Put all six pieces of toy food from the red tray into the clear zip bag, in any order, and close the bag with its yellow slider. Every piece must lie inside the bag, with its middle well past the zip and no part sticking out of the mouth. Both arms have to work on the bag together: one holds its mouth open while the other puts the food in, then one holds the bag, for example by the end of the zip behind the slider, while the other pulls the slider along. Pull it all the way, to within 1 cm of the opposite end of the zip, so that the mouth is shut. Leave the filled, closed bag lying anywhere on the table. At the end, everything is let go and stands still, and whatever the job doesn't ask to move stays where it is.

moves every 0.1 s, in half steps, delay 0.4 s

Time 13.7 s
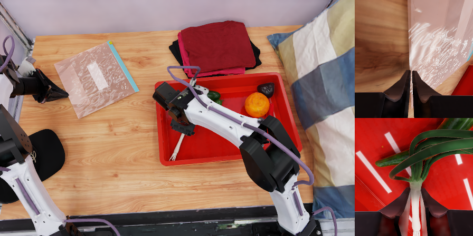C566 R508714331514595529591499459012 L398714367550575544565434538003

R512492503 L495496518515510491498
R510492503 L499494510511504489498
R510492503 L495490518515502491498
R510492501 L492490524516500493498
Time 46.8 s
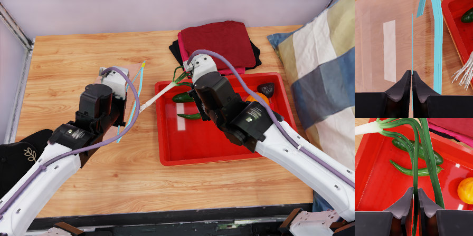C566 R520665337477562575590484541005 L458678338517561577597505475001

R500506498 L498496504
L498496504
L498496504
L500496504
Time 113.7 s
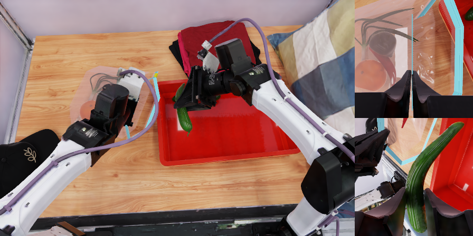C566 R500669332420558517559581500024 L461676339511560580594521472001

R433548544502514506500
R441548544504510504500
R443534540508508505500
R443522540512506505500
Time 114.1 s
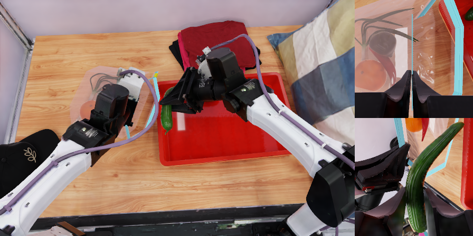C566 R489669333420554526551584483024 L461676339511560580594521472001

R443520538512506507500
R443524536512506505500
R446530534510506505500
R446532532510504503500
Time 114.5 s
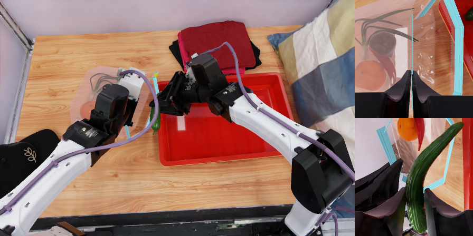C566 R483676336421555526551583480024 L461676339511560580594521472001

R444530532510504505500
R458520529510504505500
R470512524510504505500
R483506519510504505500
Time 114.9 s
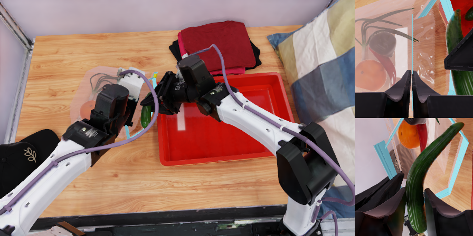C566 R476680338421555527551584481024 L461676339511560580594521472001

R485502519510504505500
R487502519510504505500
R487504517508504503500
R487504515508502503500
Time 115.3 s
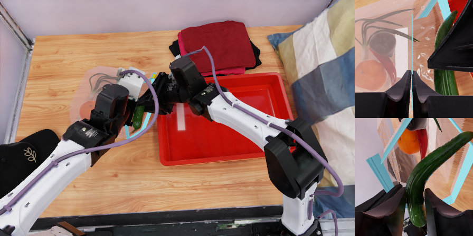C566 R472683340421554527551584481024 L461676339510559580594521472001

R489504509
R494500506
R498498504
hold
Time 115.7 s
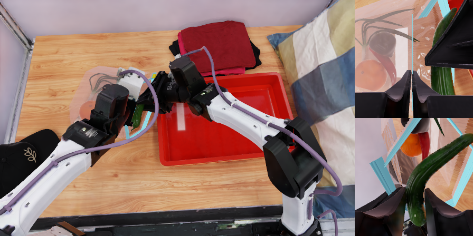C566 R471683341420553529550585482024 L461676339510559580594521472001

hold
hold
R502500498498500500516
R502500498498500500516
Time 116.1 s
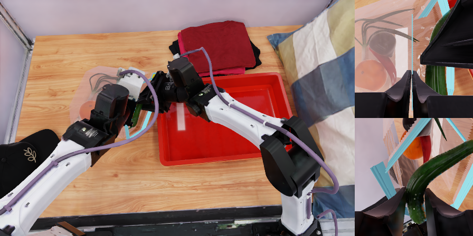C566 R470683342420552530549586483024 L461676339510559580594521472001

R502502498498500500513
hold
hold
L496498502
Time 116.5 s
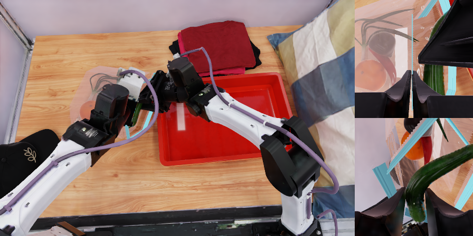C566 R470683342420552531549586484039 L462676339512560579594520471001

hold
hold
hold
hold
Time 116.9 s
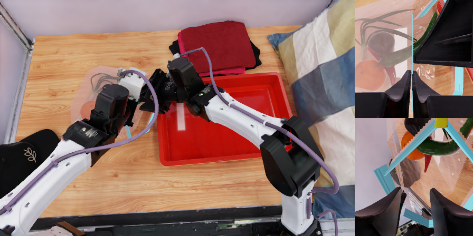C566 R470683342420552531549586484039 L462676339512560579594520471001

hold
R527480490
R549458481
R572436471
R587414462
R586414468506494500500
R580436469506490496500
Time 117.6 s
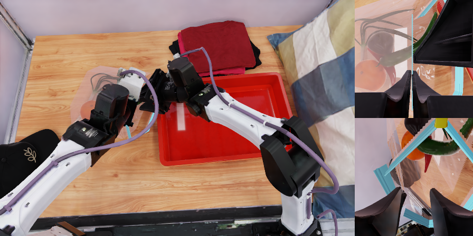C566 R471683342420552531549585483039 L462676339512560579594520471001

R570480479517470483500
R565516484526452470500
R560532496539438461500
R552532507547428459500
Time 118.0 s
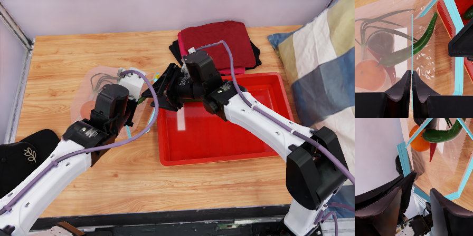C566 R484668340420550533548587485039 L462676339512560579594520471001

R552548507549424457506
R554560504547422453506
R558562502545422453507
R560558504545422455500
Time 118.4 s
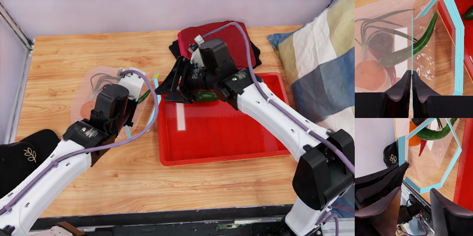C566 R491669344422556526561578514040 L462676339511560579594520471001

R562554506547422455500
R566552506547424455500
R567554511547426453505
R567552515547426453505
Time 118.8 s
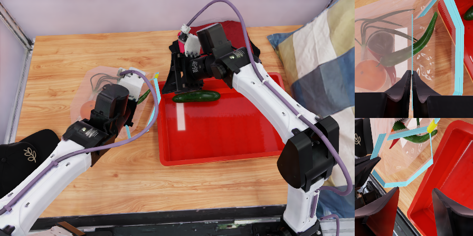C566 R497675350428567516564557552047 L462676339511560579594520471001

R569552521549426451505
R571552523549426451500
R571550523549428451500
R568548527549428451500
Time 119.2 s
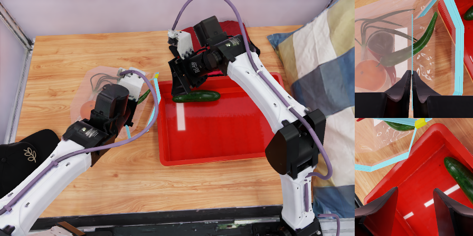C566 R503681355437577511550529582052 L462676339511560579594520471001

R564546530549428453505
R564552528547428451505
R549538519535446462500
R533514514524464476500
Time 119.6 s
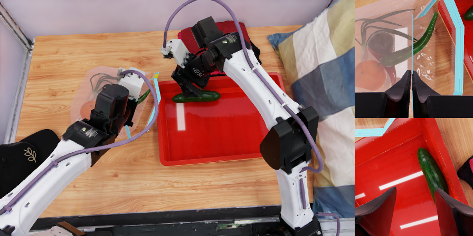C566 R510685359448584514527501596053 L462676339511560579594520471001

R517490509517478489500
R514486503510488495500
R510486497504492496500
R511488493502494498500
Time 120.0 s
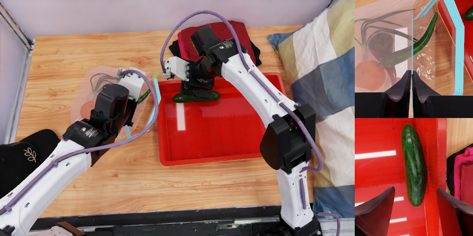C566 R516693363461591516499483599058 L462676339511560579594520471001

R511486491
R509486489
R507488490
R504494494
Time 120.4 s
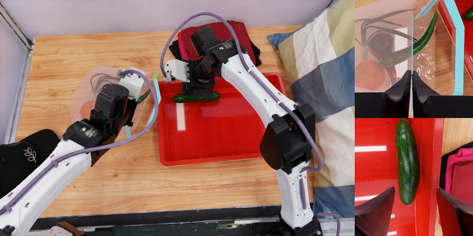C566 R516693365461591517494479598058 L462676339511560579594520471001

R504504494
R504510496
R502510496
R500508498
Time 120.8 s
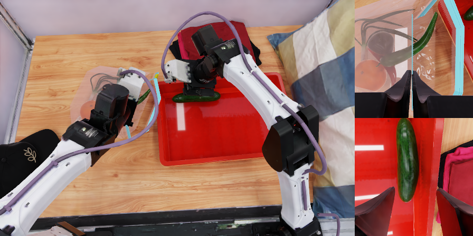C566 R517690364461590519492477597058 L462676339511560579594520471001

R498508498
R496506500
R496506500
R498506500
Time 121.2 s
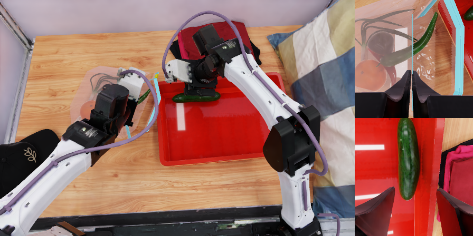C566 R518690363461590518493478597058 L462676339511560579594520471001

R498504500
R496504500
R496536498498504500500
R494560498
R494564498
R491554509504506502500
R485540521510506505500
R485540519510506505500
R487538517508504503500
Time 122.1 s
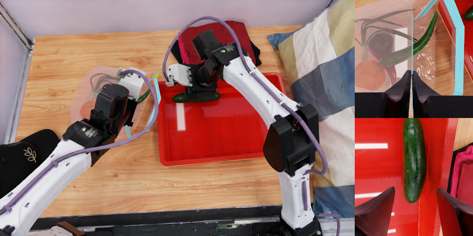C566 R519699361463592514493483598058 L462676339511560579594520471001

R485532515508504503500
R485528515508502503500
R487530513
R489526509
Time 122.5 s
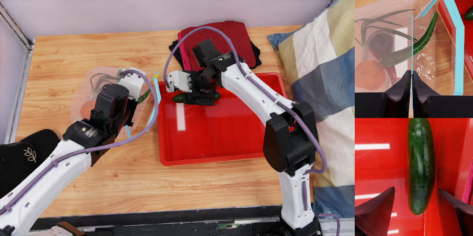C566 R519705361463591515495482598058 L462676339511560579594520471001

R489526509
R489530507
R492534505
R492532503
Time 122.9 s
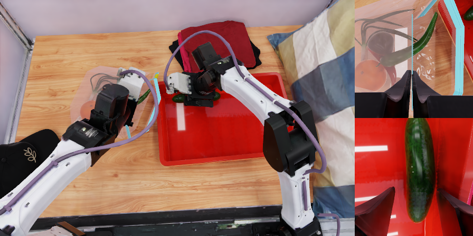C566 R518707362461590518496479598058 L462676339511560579594520471001

R492526503
R492520505
R492516505
R492516505
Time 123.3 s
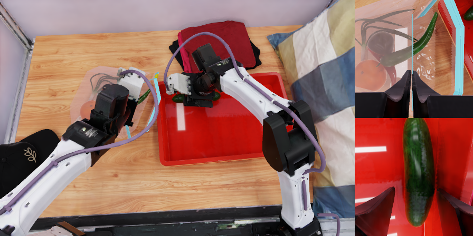C566 R518709363461590518496479598058 L462676339511560579594520471001

R492516505
R492516505
R494512506
R498506506
R502498506
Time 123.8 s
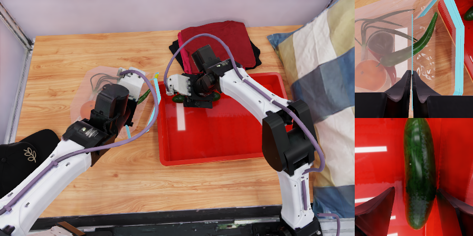C566 R517710362461591518496479598058 L462676339511560579594520471001

R502496504
R502496504
R502496504
R502496502
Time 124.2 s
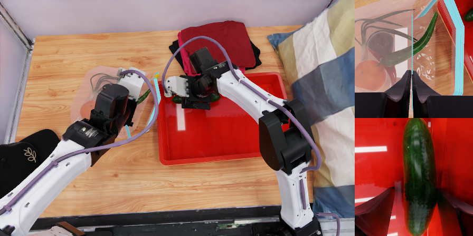C566 R517712363462591518496479598058 L462676339511560579594520471001

R502496502
R502496502
R502496502
R502496502
R502496502
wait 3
R500496500500500500494
R500498500500500500494
R500498500500500500488
R500498498498500500488
R500498496498500500488
R498498496498500500488
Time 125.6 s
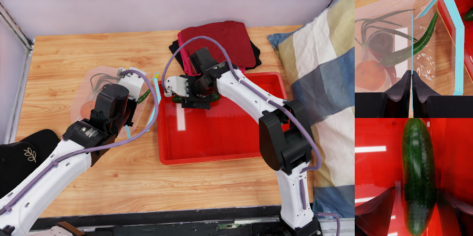C566 R517712363462590519496478597053 L462676339511560579594520471001

R500498496498500500488
R500498496498500500488
R500498498498500500488
R500498496498500500494
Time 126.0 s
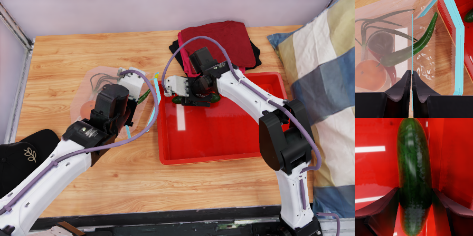C566 R517711363462590519496478597043 L462676339511560579594520471001

R500498498498500500494
R500498498500500500494
R498498500500500500504
hold
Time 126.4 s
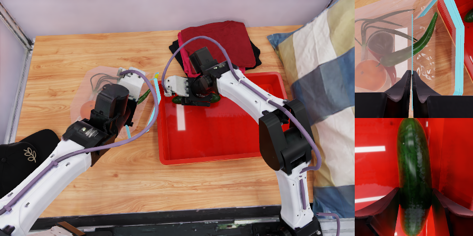C566 R517711363462591519496478597041 L462676339511560579594520471001

hold
R496460498
R492422493
R489396489
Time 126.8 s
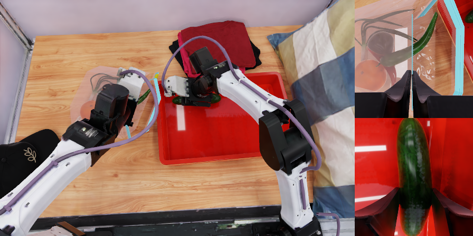C566 R517711363462591518496479598042 L462676339511560579594520471001

R485382481
R484390467487516509500
R483400457475530516500
R481414451464546528500
R478432444454554535500
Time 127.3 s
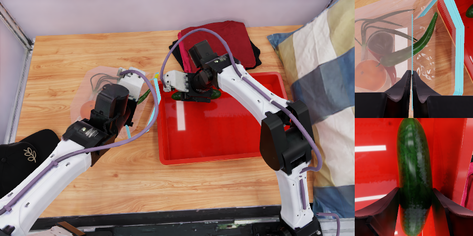C566 R516702364462591519496478598042 L462676339511560579594520471001

R476450438445560538500
R472446442443564540500
R469442448445566544500
R467436450447568545500
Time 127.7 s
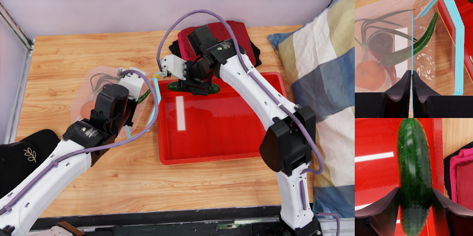C566 R513689360457589516513488598042 L462676339511560579594520471002

R465432452449566547500
R461430453451566547500
R459432457453566549500
R456434463453566549500
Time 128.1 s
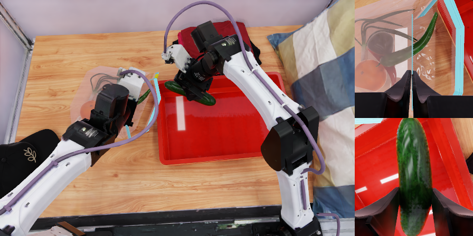C566 R510685352446584508546521586042 L462676339511560579594520471001

R456434465453566549500
R456430471455566549500
R456430475456568551500
R458428475456566551500
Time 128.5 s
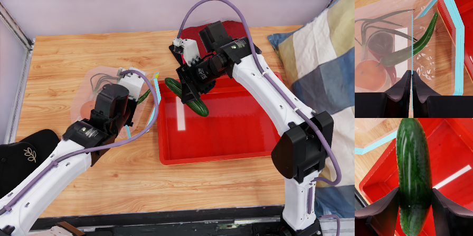C566 R507680345437577508563545564042 L462676339511560579594520471001

R453430479458566551500
R453430483458566551500
R445442486463560548500
R439452490467554544500
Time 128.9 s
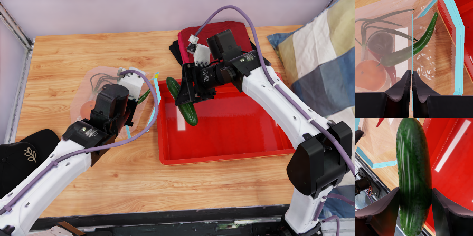C566 R503675338427567516568569522042 L462676339511560579594520471001

R427478509482538531500
R422500523493526522500
R426514531501516514500
R432534534501510508500
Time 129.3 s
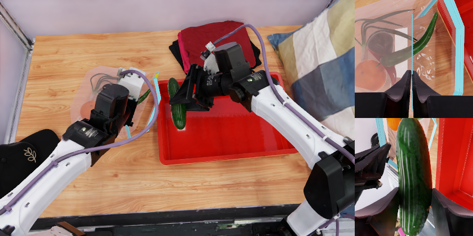C566 R498670334422558524558581492042 L462676339511560579594520471001

R440536534504508506500
R444522534508506507500
R444508532511504509500
R442506532513504509500
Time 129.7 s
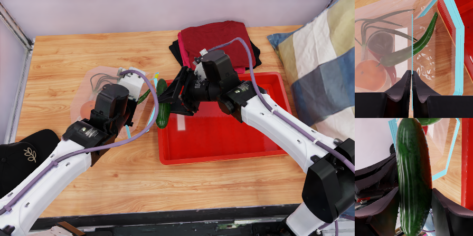C566 R487674335421556527552583480042 L462676339511560579594520471001

R442510530512502507500
R442516528512502507500
R442518526510502507500
R444518526510504507500
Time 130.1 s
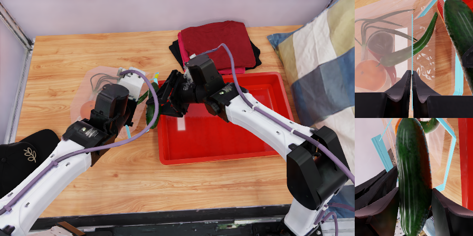C566 R481679337421555527552583480042 L462676339511560579594520471001

R456506521510504507500
R469496518510504507500
R481486515510502507500
R485482515512502507500
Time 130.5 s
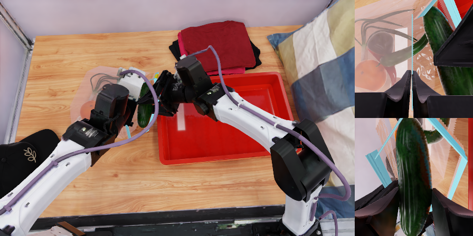C566 R474684340421556527552583480042 L462676339511560579594520471001

R485484513510502507500
R485488511510502507500
R487490509508502505500
R490494505506500504500
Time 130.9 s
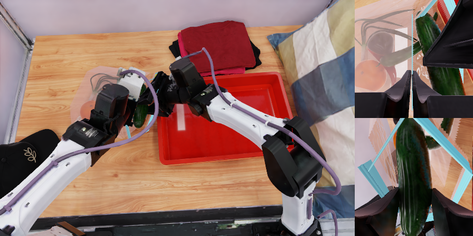C566 R472685340421555528552583480042 L462676339511560579594520471001

R494500504
hold
hold
hold
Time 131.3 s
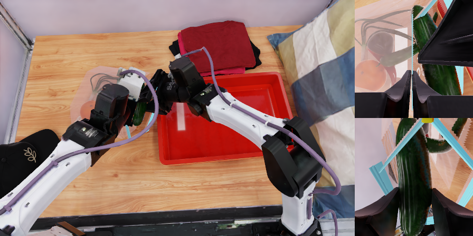C566 R471683342420552531549585483042 L462676339511560579594520471001

hold
R502498498500500500516
R502498498500500500516
R502498498500500500513
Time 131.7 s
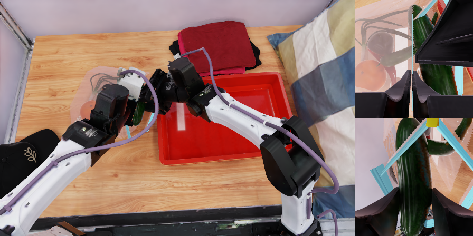C566 R470684342420552531549586483042 L462676339511560579594520471001

hold
hold
hold
hold
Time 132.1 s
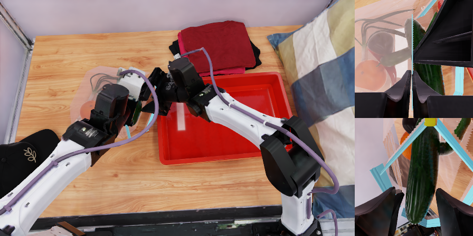C566 R470684342420552531549586483057 L461676339511560580594520472001

hold
hold
hold
hold
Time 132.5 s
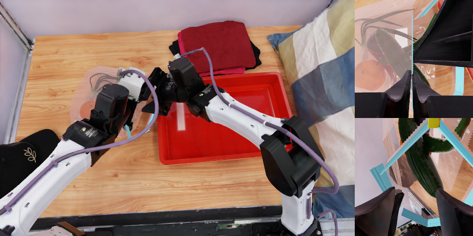C566 R470684342420552531549586483057 L461676339511560580594520472001

R523480491
R543460483
R545458481
R558444474
R566442474
R558468472494496496500
R564470468494496494500
R565470464494494494500
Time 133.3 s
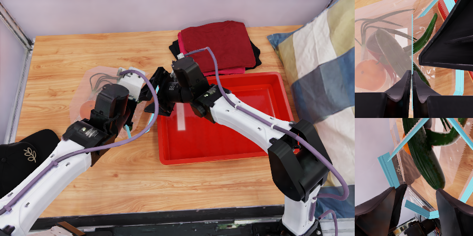C566 R474677341420550533547587484057 L461676339511560580594520472001

R556482466492494493500
R542490473494494494500 L480480505500502500499
R523506480496494494500 L459460509500506498499
R513520481494494494500 L459458509
